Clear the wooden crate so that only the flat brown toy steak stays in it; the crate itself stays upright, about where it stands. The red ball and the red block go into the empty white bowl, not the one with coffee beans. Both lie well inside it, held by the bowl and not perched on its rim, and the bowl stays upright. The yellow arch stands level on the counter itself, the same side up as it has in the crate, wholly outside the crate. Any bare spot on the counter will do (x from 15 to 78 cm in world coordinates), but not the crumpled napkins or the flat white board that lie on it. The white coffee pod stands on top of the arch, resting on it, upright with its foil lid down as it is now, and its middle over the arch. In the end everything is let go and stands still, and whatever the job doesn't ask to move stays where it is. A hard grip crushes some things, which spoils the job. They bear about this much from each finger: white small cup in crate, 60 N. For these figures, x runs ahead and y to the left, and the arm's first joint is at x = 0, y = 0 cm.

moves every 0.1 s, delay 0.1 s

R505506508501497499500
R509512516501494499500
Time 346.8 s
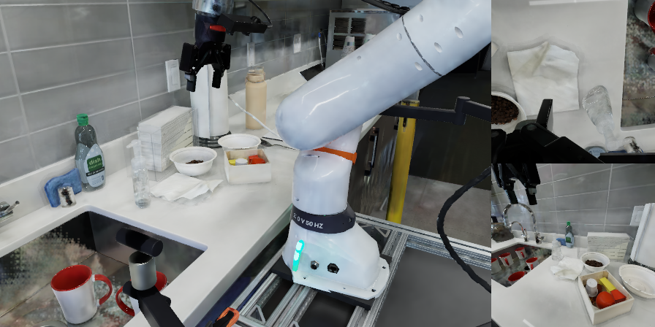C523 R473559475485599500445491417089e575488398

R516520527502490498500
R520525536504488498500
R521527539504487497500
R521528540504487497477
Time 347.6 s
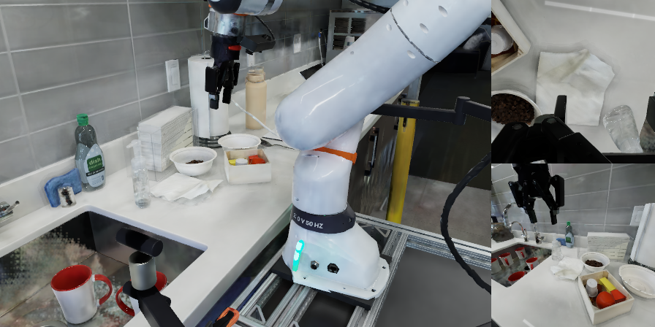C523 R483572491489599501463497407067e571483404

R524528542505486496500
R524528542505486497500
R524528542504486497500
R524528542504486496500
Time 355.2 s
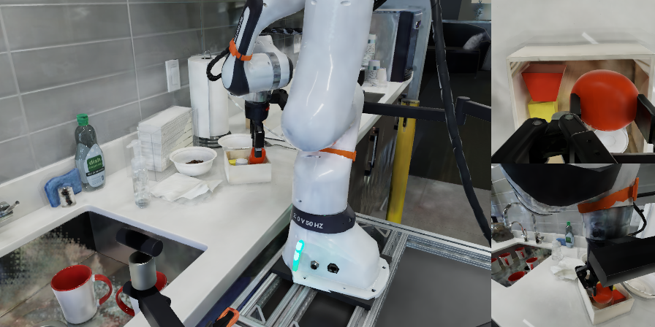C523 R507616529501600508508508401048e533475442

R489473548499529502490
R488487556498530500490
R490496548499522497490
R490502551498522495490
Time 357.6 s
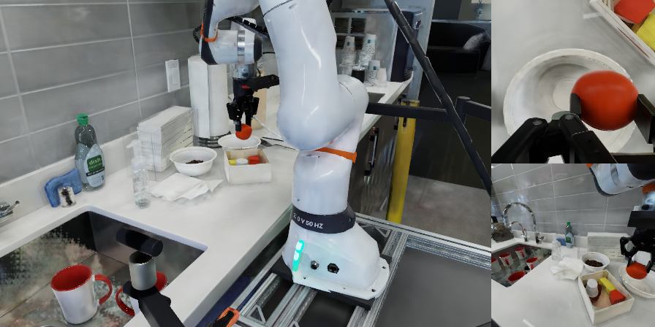C523 R497610564500600499434499424047e505488460

R495497511
R496499508
R498500504
hold
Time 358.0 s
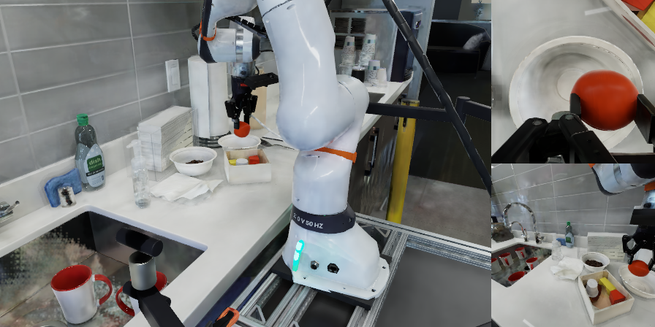C523 R495609567499600500434500425047e504489461

hold
hold
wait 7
R499504500500507500490
R499509502500514500490
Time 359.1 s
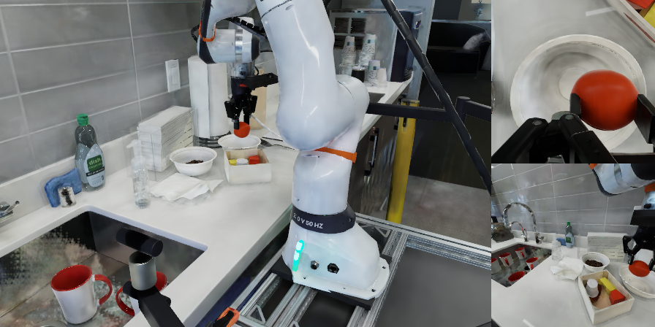C523 R495609568500600500433500426047e503489462

R499515503500519500490
R499520505500522499490
R500523507500523498490
R500524510501524498490
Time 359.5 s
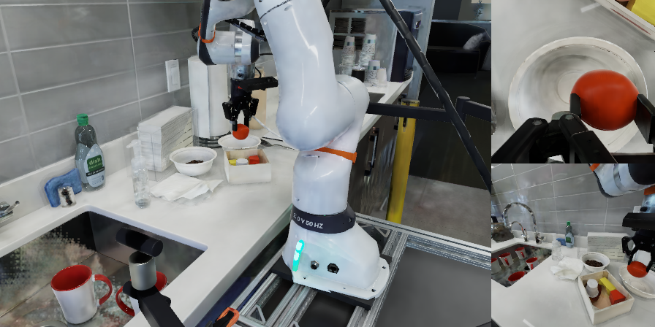C523 R495612567498600499420498440047e502491462

R500525512501521498490
R500525513502518497490
R501525512502511497490
R502524511502506498490
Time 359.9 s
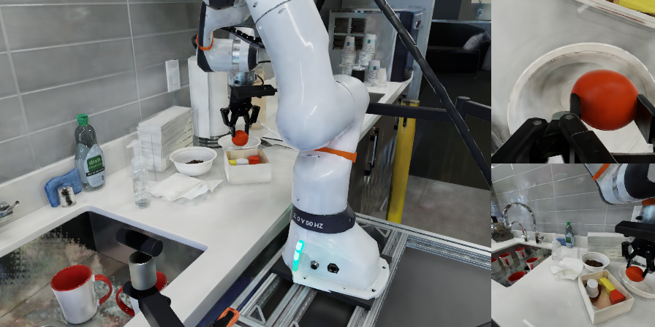C523 R494618567498600498410497457047e499494465

R502521510502503498490
R503518510503502498490
R502514510503501498490
R501513509503500499490
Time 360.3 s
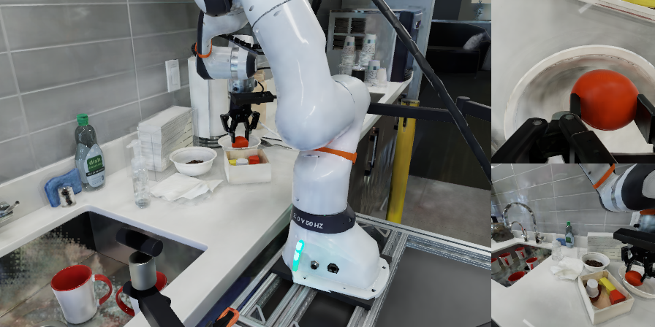C523 R494623568499600498408498461047e497497467

R501513508
R502513508
R503511508
R503509508
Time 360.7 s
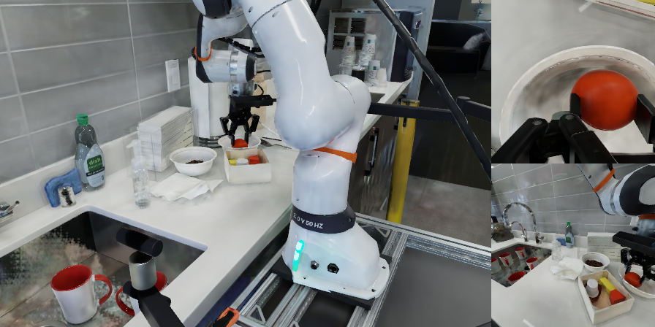C523 R494625568499600498408498462047e496498468

R502507508
R502505508
R502504507
R502503504
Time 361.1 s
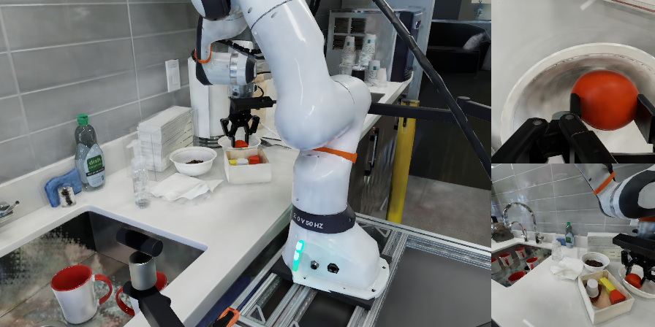C523 R494627569499600499408499462047e496499469

R501502503
hold
hold
hold
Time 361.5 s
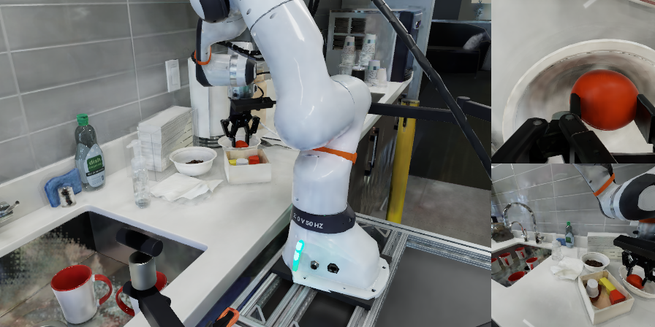C523 R494627570500600500408500461047e495500469

hold
hold
R500500499500500500521
R500500499500500500521
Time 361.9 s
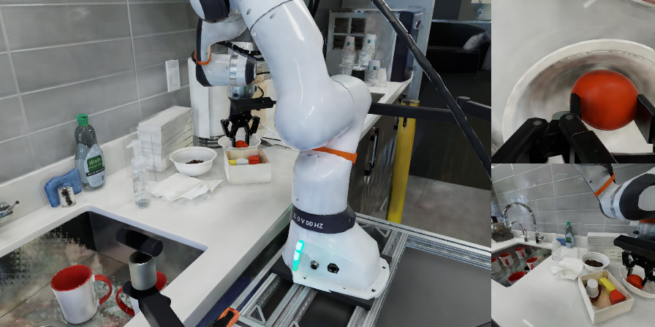C523 R494627570500600500408500461047e495500469

R500500499500500500521
R500500499500500500514
R500500499500500500506
hold
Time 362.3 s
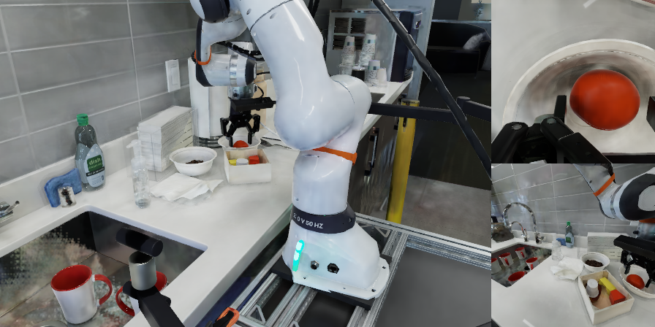C523 R494627570500600500408500461068e495499469

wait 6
R500492499
R500484499
R501466498500503500500
R501449497499505499500
R507447482499508499471
R511453466498510499471
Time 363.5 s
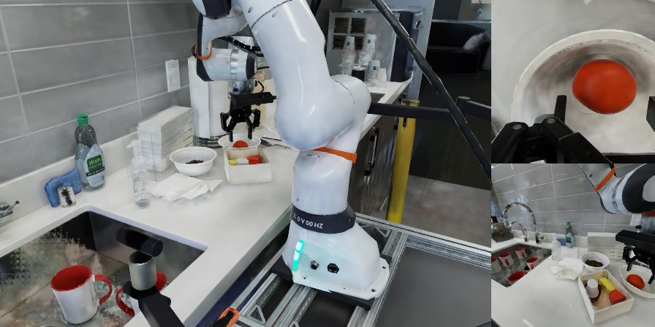C523 R495621572500600502408500462067e497497467

R513465457497510500474
R516479446497511500483
R517487443497511500492
R517491445498510500500
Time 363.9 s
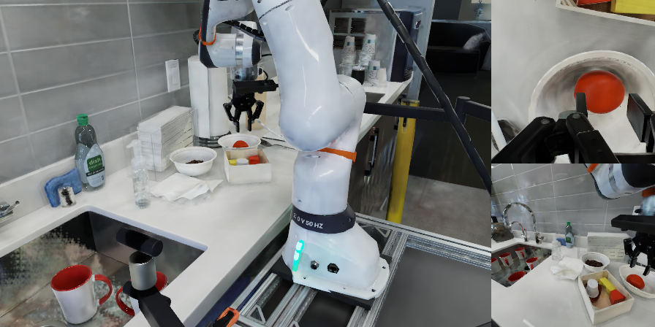C523 R498611564500600502405500470039e502489459

R512493457499507500500
R510496463499507500500
R509497468499506500500
R509499471499506500500
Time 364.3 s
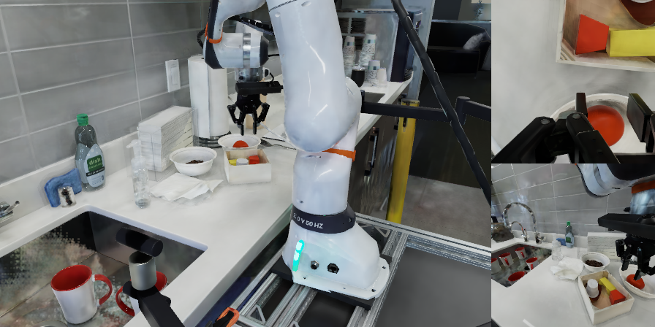C523 R501611554500600500403500476039e508483453

R508499474500506500500
R507499477500505500500
R506499481500504500500
R505500483500504500500
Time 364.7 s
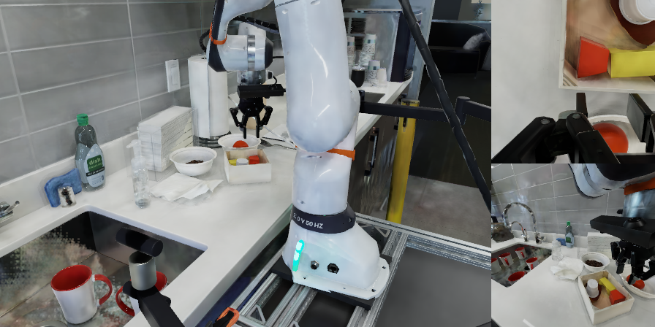C523 R503612548500600500402500479039e512480450

R505501485500504500500
R505501485500504500500
R505501486500504500500
R504500489499503500500
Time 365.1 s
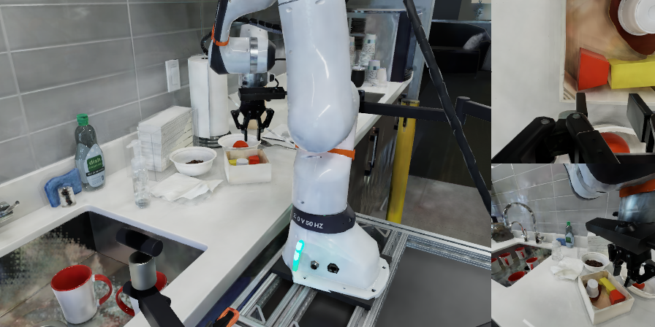C523 R504613545500600501402500481039e514479449

R503498491
R503497494
R503497495
R503497495
R503497495
R502497495
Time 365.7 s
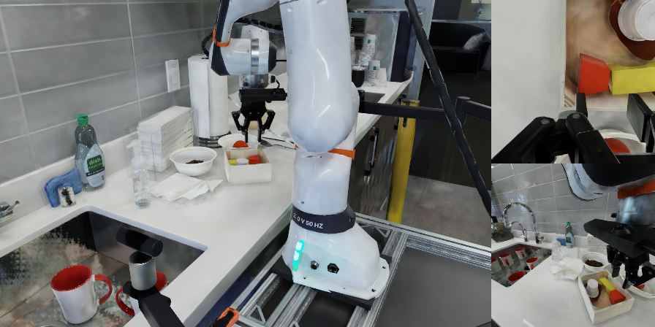C523 R505613544500600500402500482039e515479448

R501497495
R500498496
R499499498
hold
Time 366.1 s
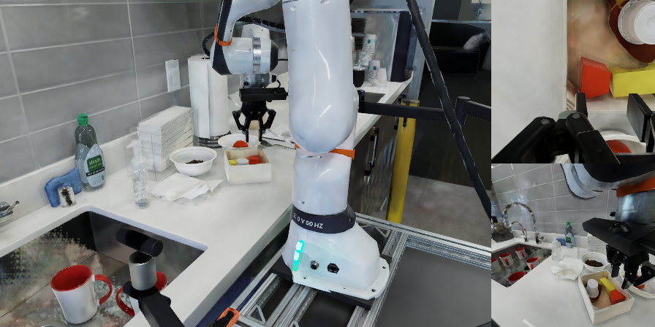C523 R505613543500600500401500484039e517478448

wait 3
R501507501500501499500
R501513502
R501521502
R500528504501502499500
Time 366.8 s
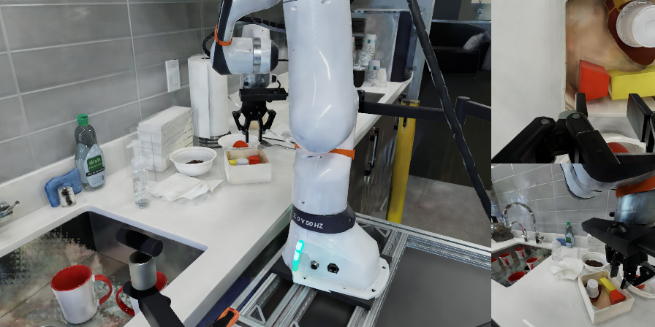C523 R505613542499600499401499484039e516479448

R501530506
R503529507
R504526507
R504522508
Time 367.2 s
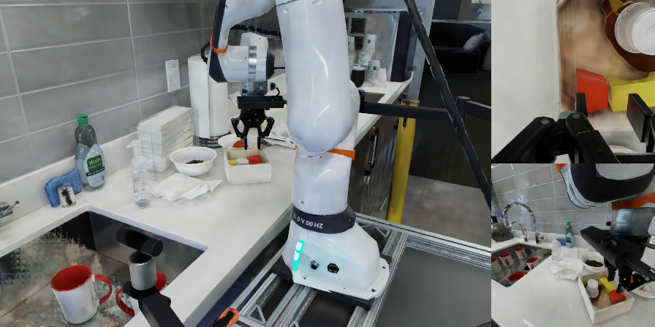C523 R504619541500600499401500487039e512481450

R504520507
R504518506
R503514507
R503514506
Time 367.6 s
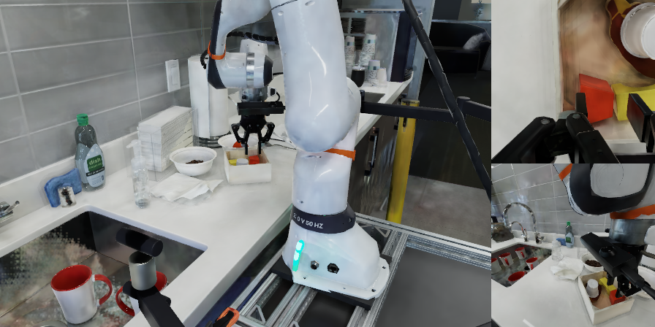C523 R505623541500600499401500487039e509482452

R503515506
R503514506
R504515506
R504516506
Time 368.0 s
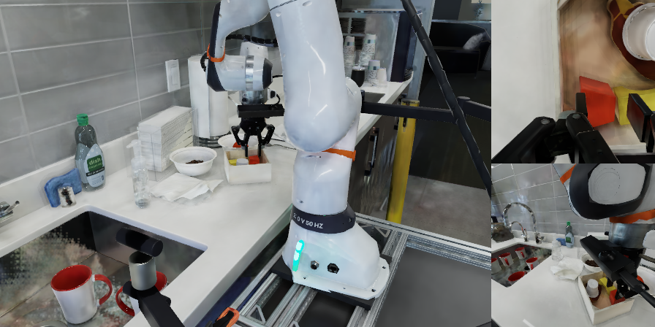C523 R505625541500600499401500487039e507483453

R503515506
R503513506
R503511506
R503509506
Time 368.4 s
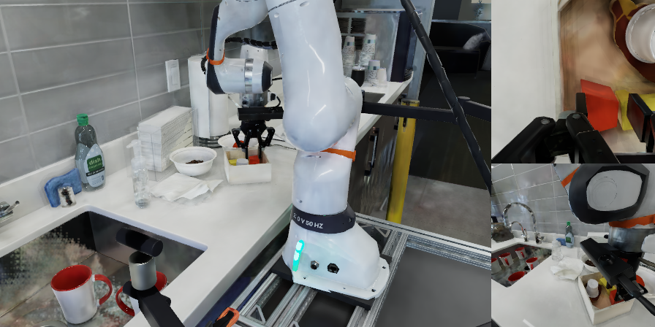C523 R505627541500600499401500487039e506484454

R503508507
R503507506
R502505504
R500502503
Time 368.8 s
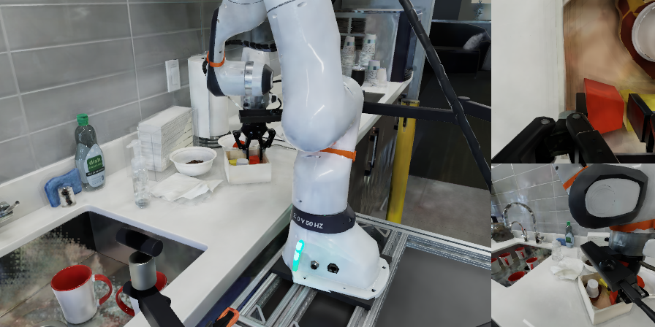C523 R506629542500600500401500486039e506485455

R499500503
R499499502
R499499501
hold
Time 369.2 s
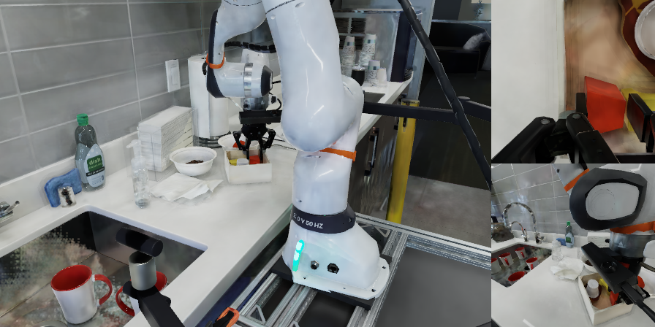C523 R506629542500600501401501485039e505486456

hold
hold
R500499499499500500461
R500499499499500500461
R500499499499500500464
